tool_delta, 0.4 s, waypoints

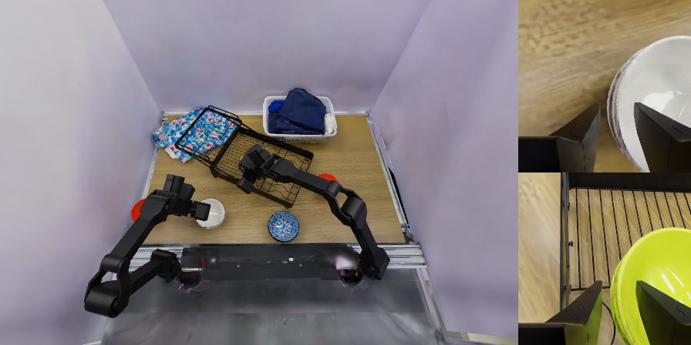R -48 850 496, -51 75 42, 50 -14 85, 24. L -249 865 336, 24 92 32, 95 -15 -28, 24. Camera 957, 0 87 50, 100 -1 0

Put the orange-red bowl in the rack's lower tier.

R460538436499491508501 L495438467528516479501
